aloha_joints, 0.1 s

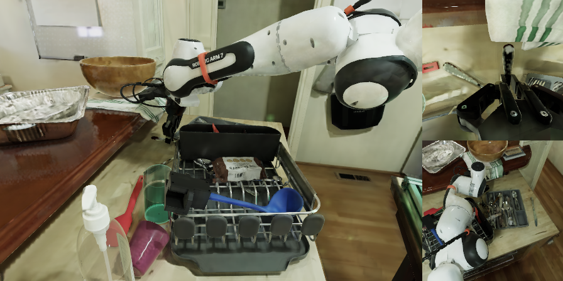R joints 12 74 -34 -47 42 126 150, 849 -49 61, 24 2 -97, 20 -98 3, 14. Camera 396 604 454, 36 -82 -45, -91 -42 4
[0.211, 1.293, -0.601, -0.823, 0.731, 2.194, 2.622, 0.16]

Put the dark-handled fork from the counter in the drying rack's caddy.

[0.339, 1.089, -0.656, -1.193, 0.778, 2.231, 2.440, 0.00]
